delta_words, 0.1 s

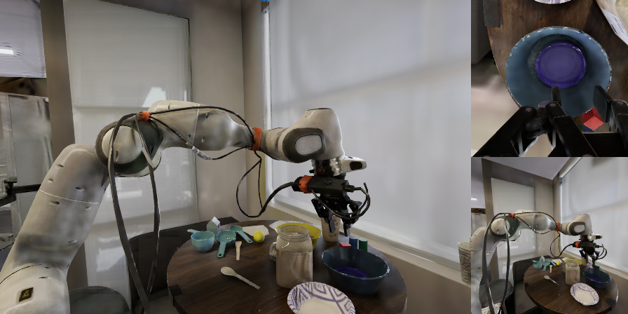R 289 257 637, 19 98 6, -61 7 79, 40. Camera 418, 0 6 100, 100 3 0

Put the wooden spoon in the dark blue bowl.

R left 47 up 24 away 5 tipaway 3 cw 13 tipleft 4 close 1
